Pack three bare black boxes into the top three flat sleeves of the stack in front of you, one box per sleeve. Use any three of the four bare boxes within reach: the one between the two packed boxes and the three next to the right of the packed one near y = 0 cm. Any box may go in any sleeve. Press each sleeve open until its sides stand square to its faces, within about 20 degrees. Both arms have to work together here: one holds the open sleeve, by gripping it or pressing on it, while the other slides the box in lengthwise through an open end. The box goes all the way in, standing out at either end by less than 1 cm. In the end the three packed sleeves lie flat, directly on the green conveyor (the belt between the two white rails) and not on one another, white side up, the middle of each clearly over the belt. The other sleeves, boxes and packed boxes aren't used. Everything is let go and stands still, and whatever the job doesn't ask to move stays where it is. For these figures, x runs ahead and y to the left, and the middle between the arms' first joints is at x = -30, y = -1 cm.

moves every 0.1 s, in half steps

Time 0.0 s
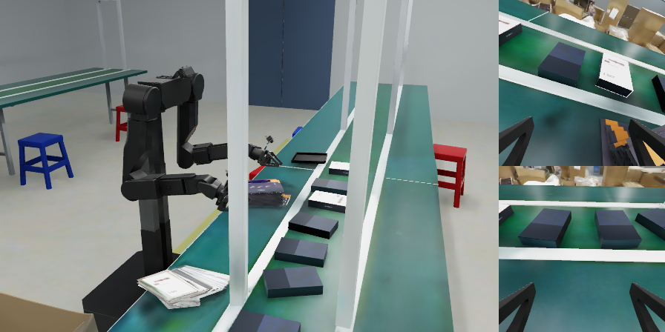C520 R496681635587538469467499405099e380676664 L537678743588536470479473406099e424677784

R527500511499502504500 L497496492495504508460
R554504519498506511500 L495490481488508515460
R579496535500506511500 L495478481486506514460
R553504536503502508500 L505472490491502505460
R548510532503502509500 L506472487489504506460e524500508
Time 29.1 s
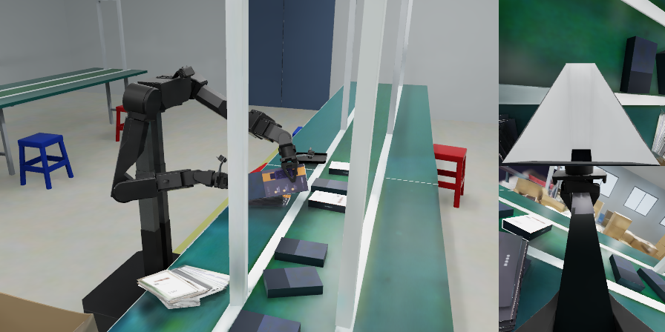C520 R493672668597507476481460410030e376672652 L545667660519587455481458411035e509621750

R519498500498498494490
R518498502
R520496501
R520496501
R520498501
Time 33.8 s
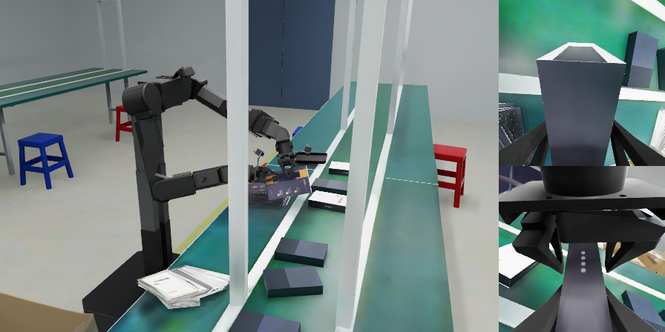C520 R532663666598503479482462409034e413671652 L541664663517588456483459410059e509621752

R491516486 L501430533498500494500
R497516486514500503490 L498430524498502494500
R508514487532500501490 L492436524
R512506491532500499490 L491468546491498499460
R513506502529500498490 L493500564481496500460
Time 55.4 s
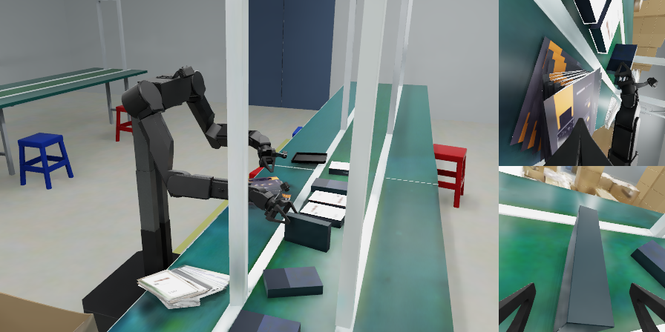C520 R543688616577536446453475416098e430662643 L526681728522550416513414451000e461657821

R501510496525500480500
R495510493517502489500
R494512496517502489500
R501510497525500480500
R496510495517502489500
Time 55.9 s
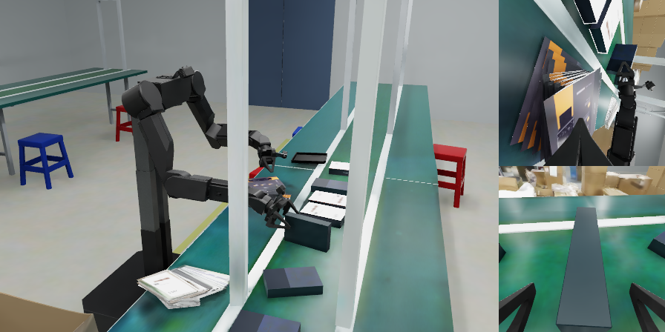C520 R543689615582533453451499413098e428664645 L526681728522550416513414451000e461657821

R496508495
hold
hold
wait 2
R509506495500502500461 L499524504
R518510491500504500461 L501548508499502498500
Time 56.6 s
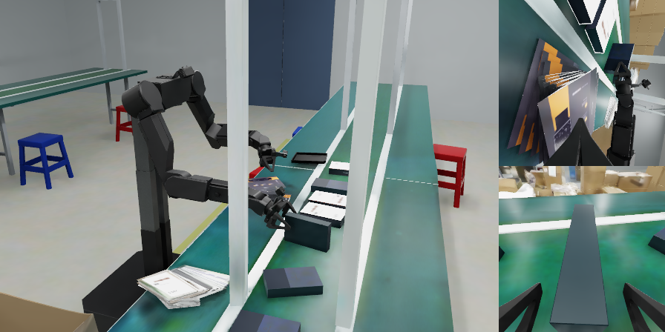C520 R543690615582534453450500413085e428664645 L527680727522549416511413452000e461657821

R523514487500506500475 L499558509
R527508486 L493554509503498509500
R516510490501504502460 L490530502500500506500
R504508492501502504460 L490514495
R499504498501500502460 L490512495
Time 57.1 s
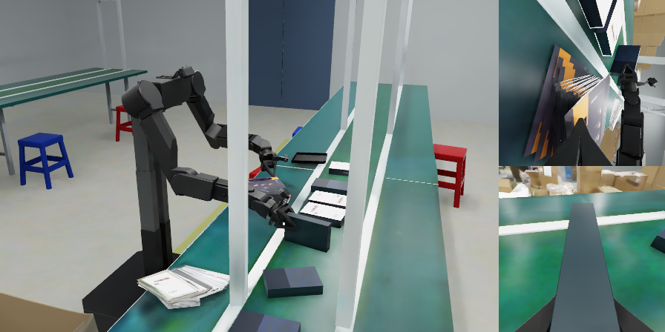C520 R547693613580533450447499415030e434662646 L528687729523549416510413451000e460657821

R501498497500500500471 L490512495
R501498497500500500471 L490512495
R501498497500500500471 L490512495
L490510508
R501498496 L490506520
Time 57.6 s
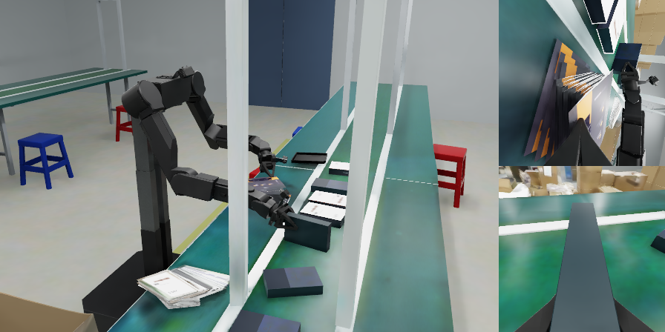C520 R547693613580533450447499415030e433662646 L526688729521549416511413452000e459658821

L494502532
L497498537
R488472502 L504484535
R474446510497498499490 L506474523
R467434514492496496490 L505466513
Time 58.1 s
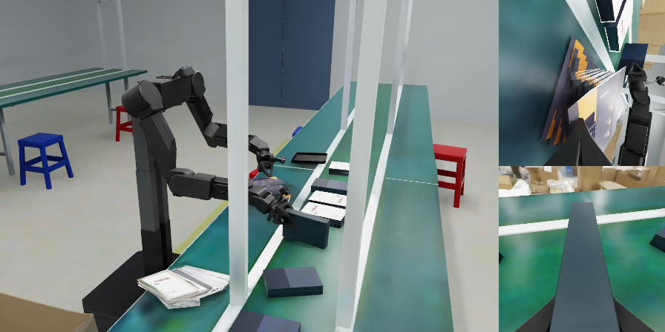C520 R544689615579537451447500415030e430663646 L524689734521551416513414451000e456656825

R452444513489492498490 L505464515494496496500
R445450524486488497490 L506466521489494493500
R441454532483486495490 L505470526487494494500
R437470538487486498490 L506474528488494496530
R435470538487486498490 L508474529487492494530
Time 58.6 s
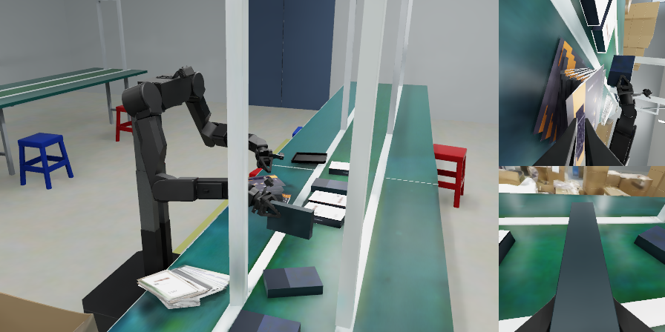C520 R531683620581535454453493412030e415668644 L524684737524543413512410459008e452656827

R436468536485486499490 L506476530489492493522e469504509
R435468538485486499490 L505482530490494495500
R434470541487484498490 L505480526485494495500
R434472541487484498490 L505484526485492495500
R433474539487486500490 L505492519491494499500
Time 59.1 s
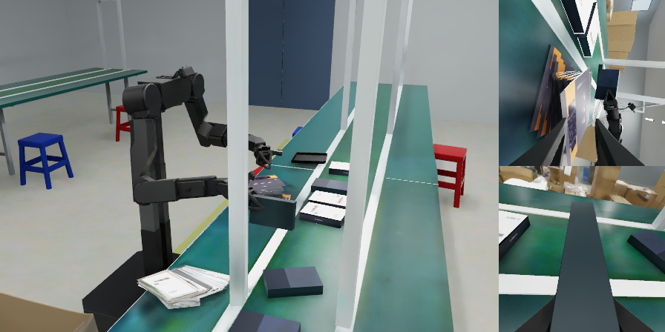C520 R513680628585533459463483409030e396670641 L524680743529532410509405469029e446657829

R434474541487486500490 L504500511
R437472544487484498490 L508494504
R435476545487484500490 L508492504
R433476545487484500490 L508492505
R435476549489484500490 L508492505
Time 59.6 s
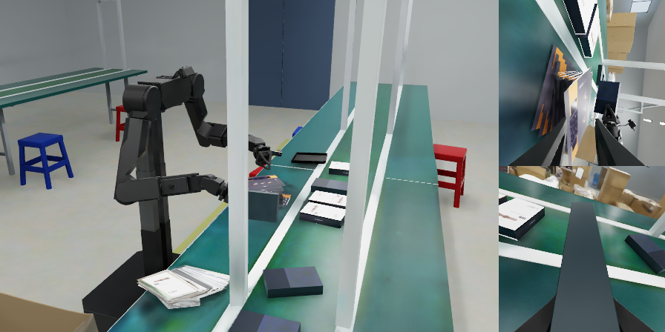C520 R497677636588532465473474407030e380668639 L524680744530531410510405470029e445657829

R439480556488484502490 L505494502
R447482564488484502490 L504496501
R450484567489484500490 L504496501
R456488573492484501490
R461492576490484502490
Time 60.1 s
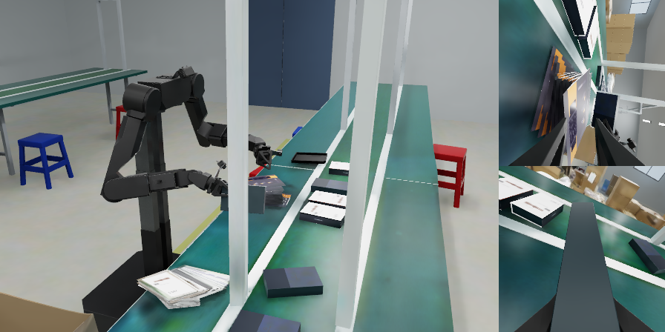C520 R486675648590532470482465408030e370666640 L524680744530531410510405471029e445657829

R470490575492484501490
R477494555498490501490
R483492547497492499490
R486492543496492499490
R486494550499492498490
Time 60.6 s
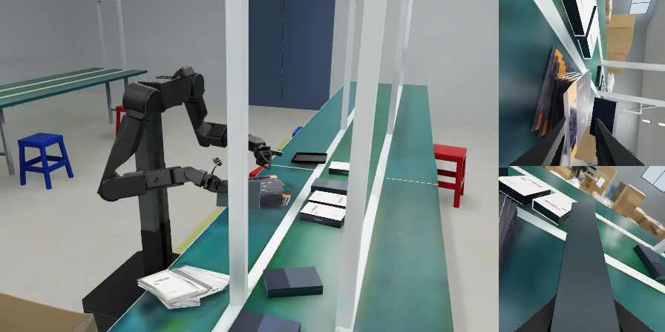C520 R481676659592532475491457410030e366665642 L524680744530531410510405471029e445657829

R487492545501492497490
R489492540502494499490
R491490533499494498490
R493490532
R490492531
